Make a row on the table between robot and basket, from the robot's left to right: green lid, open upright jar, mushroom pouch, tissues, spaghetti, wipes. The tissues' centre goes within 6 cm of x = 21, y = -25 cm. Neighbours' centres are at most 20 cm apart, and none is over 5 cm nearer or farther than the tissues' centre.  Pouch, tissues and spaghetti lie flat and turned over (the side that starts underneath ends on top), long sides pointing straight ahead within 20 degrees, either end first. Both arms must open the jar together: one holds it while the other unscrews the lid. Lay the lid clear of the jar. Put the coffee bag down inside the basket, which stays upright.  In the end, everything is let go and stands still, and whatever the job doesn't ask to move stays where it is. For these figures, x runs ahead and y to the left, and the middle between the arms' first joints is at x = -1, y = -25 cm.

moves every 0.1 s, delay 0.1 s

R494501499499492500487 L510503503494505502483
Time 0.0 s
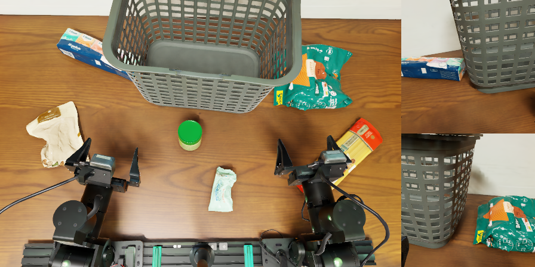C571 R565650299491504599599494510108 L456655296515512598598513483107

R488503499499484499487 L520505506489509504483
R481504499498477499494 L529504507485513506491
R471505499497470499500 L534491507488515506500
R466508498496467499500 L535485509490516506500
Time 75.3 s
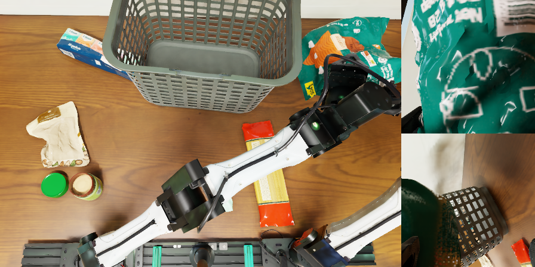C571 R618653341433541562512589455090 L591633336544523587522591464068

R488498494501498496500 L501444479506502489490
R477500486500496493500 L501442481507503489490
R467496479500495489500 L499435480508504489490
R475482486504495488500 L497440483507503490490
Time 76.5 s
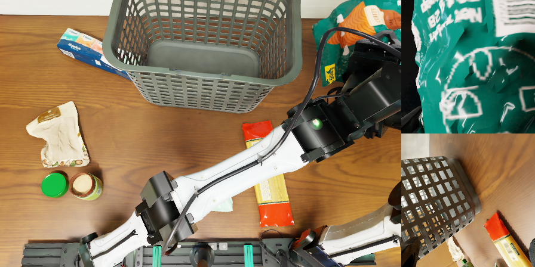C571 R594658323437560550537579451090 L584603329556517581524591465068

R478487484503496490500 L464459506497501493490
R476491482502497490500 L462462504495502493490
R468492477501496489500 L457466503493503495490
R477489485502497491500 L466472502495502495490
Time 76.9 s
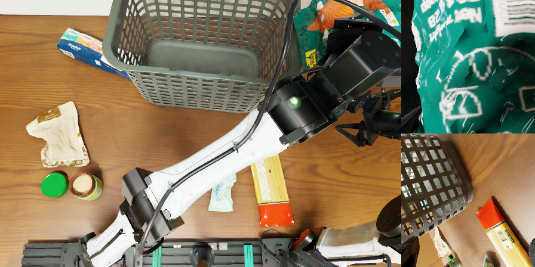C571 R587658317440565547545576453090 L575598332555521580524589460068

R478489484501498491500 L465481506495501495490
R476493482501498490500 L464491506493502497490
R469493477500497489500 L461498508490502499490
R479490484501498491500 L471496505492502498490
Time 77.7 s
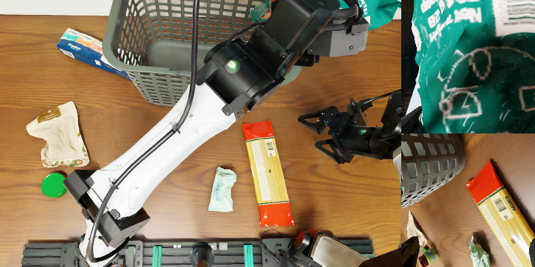C571 R568656304448576539563565457090 L551596339554534577523582448068

R481494485501500492500 L470499505492501496490
R477496482500500491500 L471506505490502497490
R471495477500499490500 L468512506488502498490
R482494485501501492500 L476509504491502497490
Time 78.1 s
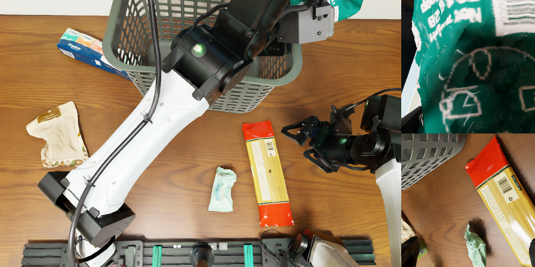C571 R559656297453581535571558461090 L540597343553540575524577441068

R484497485500502492500 L479513505490502497490
R480499483499502491500 L480518504488503497490
R474498479499500490500 L478523505486503497490
R485497486500503492500 L483518503489502496490
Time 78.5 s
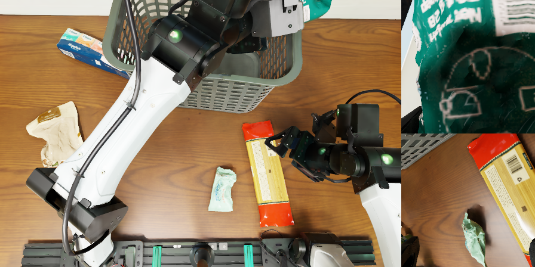C571 R550656291458585532578551465090 L531604347552549570523571434068

R488499487500505492500 L483519505488501496490
R486501485499504491500 L484522505486502496490
R481500481499502491500 L481526508484502496490
R489499488500504493500 L487522508488502496490
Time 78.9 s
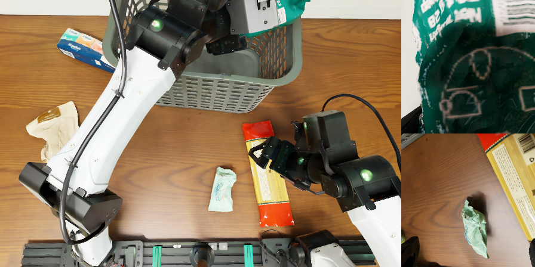C571 R541657284465590527585543468090 L521612350551558564525561425068

R489499489501505492500 L488525512487501495490
R485500488501503491500 L488532514484501496490
R480501485501502490500 L485541516480501496490
R488498493502504493500 L491533515485501496490
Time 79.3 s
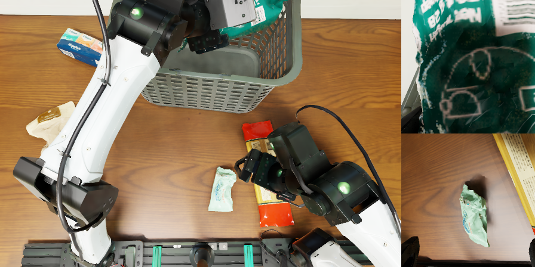C571 R535659278472593524589535471090 L515616353551563559527553420068

R487499495502504491500 L489530514485500496490
R482501493503502490500 L488527510484499495490
R476502492503500489500 L487527510483499494490
R480507496502500488500 L485535511482497495490
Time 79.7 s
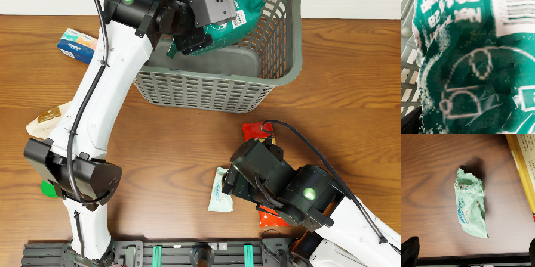C571 R529663272483596520594522475090 L507626357548572550530541414068

R483509501503500489500 L485542509481497495490
R484512502503499489500 L486545507481496495490
R488516506503499492500 L488544505481496495490
R490516510504500495500 L490540504482496494490
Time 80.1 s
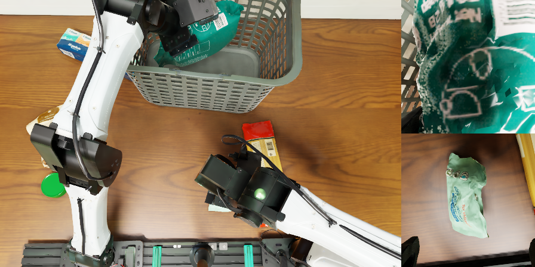C571 R524672269500599516598503480090 L498638360544580541536526411068

R493516512505500497500 L492535503484496494490
R498516508503499496500 L495530502486497494490
R500513506503499496500 L498524500488498494490
R500506505503499498500 L501521500489498493490
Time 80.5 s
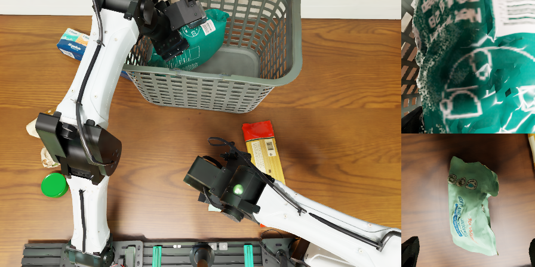C571 R522677271503598517598500480090 L493645361541584535541518410068

R499501504503499500500 L502519499489499493490
R499498504503499501500 L503519498489499494490
R499497504503499501500 L503519499490499494490
R499497504503499501500 L503520499490499494490
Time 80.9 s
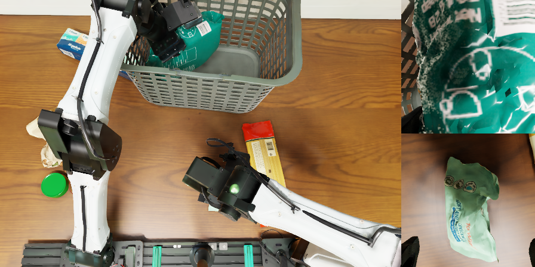C571 R523679271505598517598499480090 L491648362541585533543513411068

R498497504503499501500 L502519498490499494490
R499497503 L502520498490499494490
R499497502 L503517497491499494490
R499497501 L505515497492500494490
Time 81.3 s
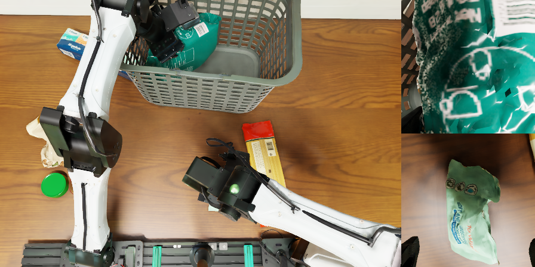C571 R523679272505598519598499480090 L490650363540586531545511411068

R499497501 L507513496492500494490
R499498500 L507513496492501494490
L507513496492501493490
L507513497493501493490
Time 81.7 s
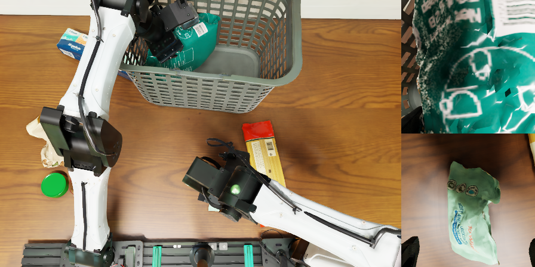C571 R522678272504598520598500481090 L490651363541586530545509411068

L507512496494500494490
L506507496495500496490
L504504496497501497490
L503504498
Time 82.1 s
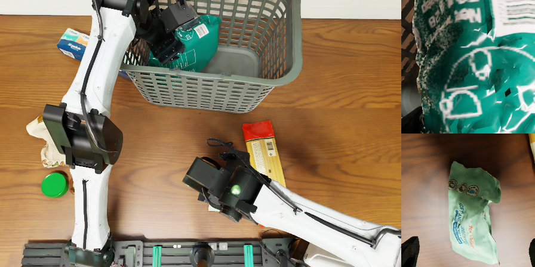C571 R522678272504598520598500481090 L491653362544586526545503411068

L501502499
L501502499
L501503499
L500503500
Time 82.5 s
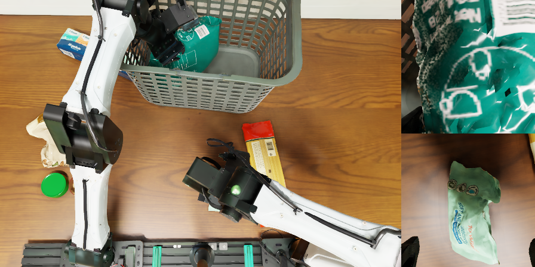C571 R522678272504598520598500481090 L491653362546585525545502411068

L499503500
L499503500
L499503500
L499503500
L499502500
L499503499
R499510501 L499502499
R498521502 L499502499
R500532503499501498500
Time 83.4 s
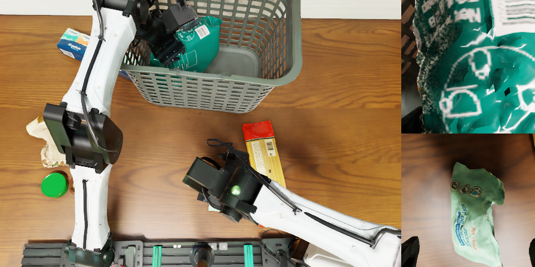C571 R521680273502598521598502481090 L491653362546585525545502411068

R503538503498501496500
R506537502497501496500
R507532502498501496500
R507524503498501496500
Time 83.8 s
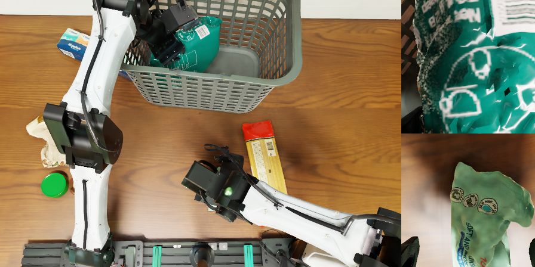C571 R520690273501598521598503481090 L491653362546585525545502411068

R507520503498501496500
R506513503498501497500
R506509502498500497500
R506506502498500497460
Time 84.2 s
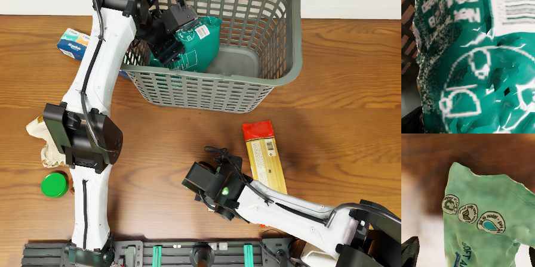C571 R521694274502598521598502481090 L491653362546585525545502411068

R505506501498501498460
R505506501498501498460
R505506501498501497460
R506506500498501497460
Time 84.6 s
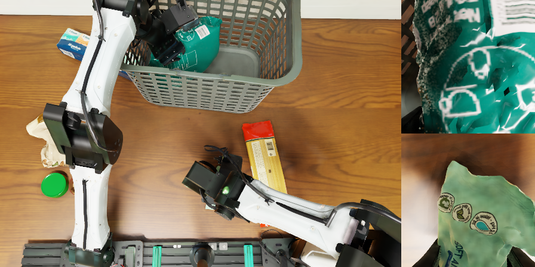C571 R520694274501598521598503481047 L491653362546585525545502411068

R505506500498501497460
R505506500498501497460
R505505500499501497490
R505505500
R505505500
R505505500
R505501500
R505496500
R504486500
R503476501
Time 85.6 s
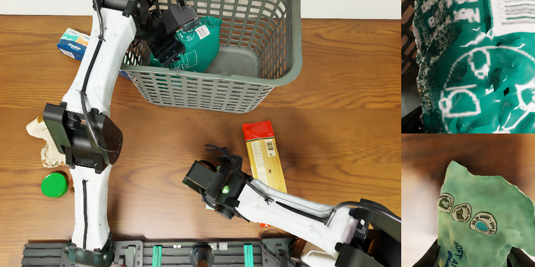C571 R522694274504598520598500481047 L491653362546585525545502411068

R498462503
R490449508503500505490
R486457510504500508490
R487473509504500507490
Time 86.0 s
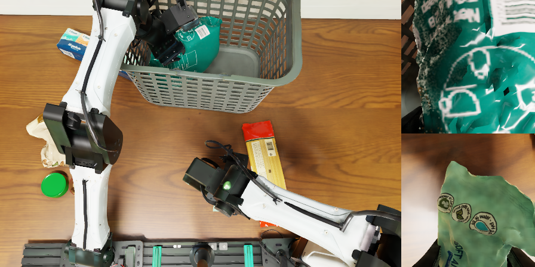C571 R524686273508598517598495480047 L491653362546585525545502411068

R492485504503500504490
R493488503502500504490
R493488503502500504490
R493488503502500504490
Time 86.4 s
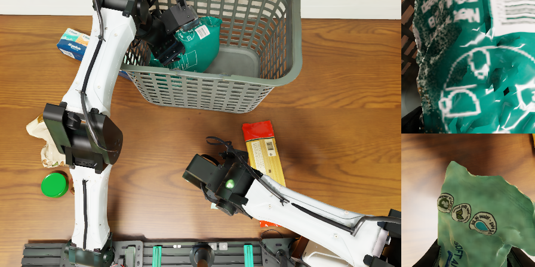C571 R523684274507598518598497480047 L491653362546585525545502411068

R493489503502500504490
R494492502502500503490
R497496501
hold
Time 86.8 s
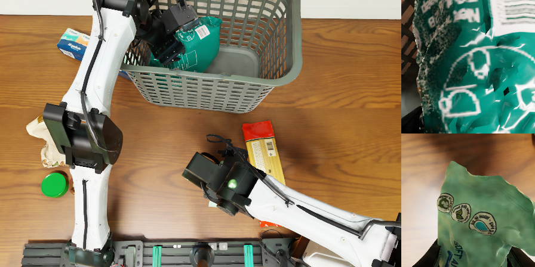C571 R522681275504598520598500480047 L491653362546585525545502411068

hold
hold
R514499503499496498490 L500501500500499501533
R529500507499492496490 L500500500500499501533
R541501510498488494490 L500500501500499500527
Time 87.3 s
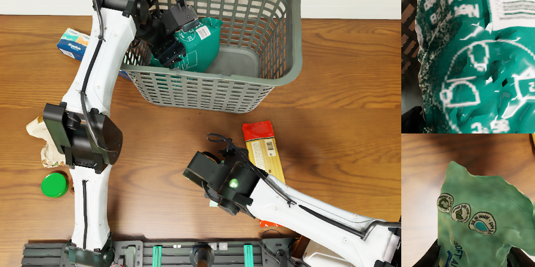C571 R524679277503598521598501481047 L491654361545586525545502411099

R537506504497488493490 L502497501
R539507502497488493490 L503496501
R542506503497488494490 L503496501
R548505505497488494490 L503496501
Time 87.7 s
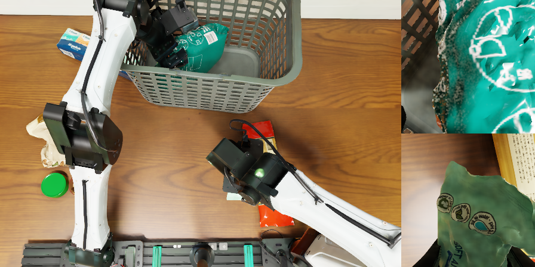C571 R534678280505598521599498488047 L491654361544586525545502411100

R536506501496488495490 L503496501
R535507499496488496490 L503496501
R538507500496489497490 L502497501
R544506501496489498490 L502497500
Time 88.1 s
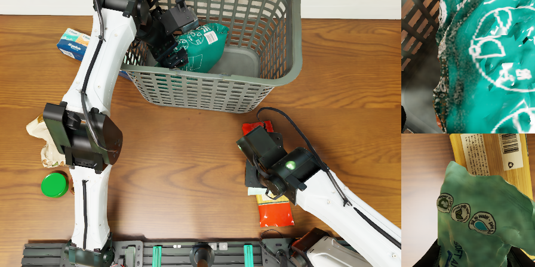C571 R547677284506597522600496494046 L491654362544586525546502411100

R532507498496489498490 L502497500
R530509497495489499490 L501486500502500496500
R534510497495490500490 L501475500504500492500
R540510498496491501490 L501466500507500490500
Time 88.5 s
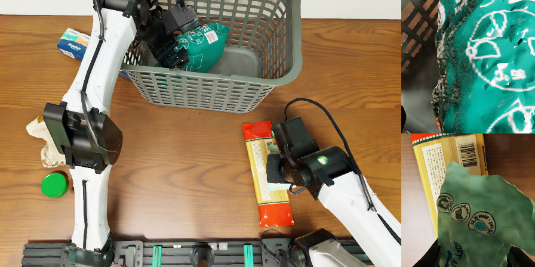C571 R559676286506597522600495497046 L491653362546585525545502411100

R539512499497489502490 L499460500508500488500
R537514500498488504490 L498461498507500488500
R536515501498487505490 L499465498505500487500
R521515498497488504490 L500479497502500491500
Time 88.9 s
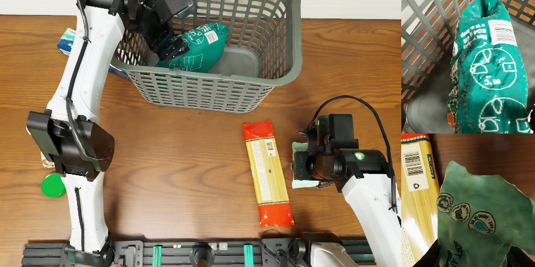C571 R575676288505597523600495498046 L492641363556576534546506411100

R514526498497488505490 L500482497499499494505
R514535500499490507490 L499481498498497496505
R517543497498492508490 L498475501499496497500
R507546493496492507490 L495478505498489495500
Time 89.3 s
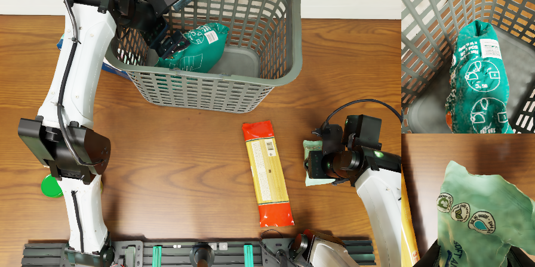C571 R584681291501597525600498503046 L492632361560572535547504412104

R497547492497492506490 L492488508494483494500
R491536490496494505490 L485494507490478492500
R491523488496497505490 L479487504490475492500
R493513492497498504490 L472482503490473492500
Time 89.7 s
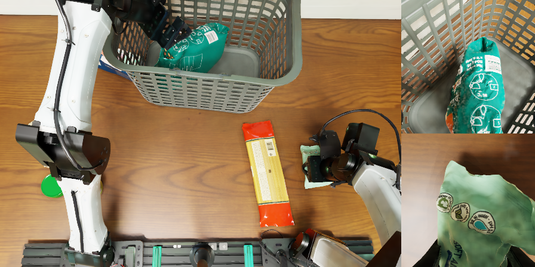C571 R586692290498597524600500509046 L491626362560569541559497419104

R494511493498499504490 L469480503491472492500
R495511493498499504490 L465484504491472493500
R495511493498499503490 L462489504490472493500
R495509493497499503490 L459493505490472493500
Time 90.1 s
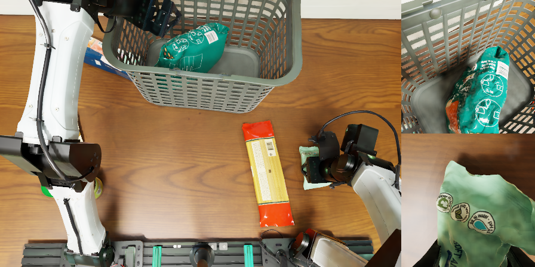C571 R586693290496597523600502509046 L482618363553567551578483440104

R497505496 L458495505490472493500
R497505496 L456497504490472493500
R497504496 L455499504489473493500
R497504496 L454503503489473493500
